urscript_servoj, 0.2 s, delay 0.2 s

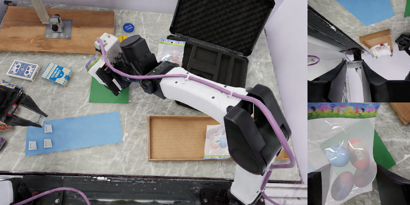R joints 42 115 81 -5 -13 -10, 372 81 95, 41 68 -60, 86 -52 0, 69. L joints 13 83 69 -87 26 -51, 196 253 170, -7 -47 -88, 92 -37 12, 25. Camera 13 4 707, 41 -9 -91, 0 -100 9
servoj([0.7394, 2.0061, 1.4193, -0.0805, -0.2280, -0.1730]) # right
rq_move(54) # right
servoj([0.2294, 1.4459, 1.1962, -1.5128, 0.4488, -0.8871]) # left
rq_move(181) # left

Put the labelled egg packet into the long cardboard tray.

servoj([0.7488, 1.7911, 1.1700, -0.1050, -0.3329, -0.2806]) # right
rq_move(74) # right
servoj([0.0446, 1.4867, 1.2543, -1.4858, 0.4716, -1.0559]) # left
rq_move(198) # left
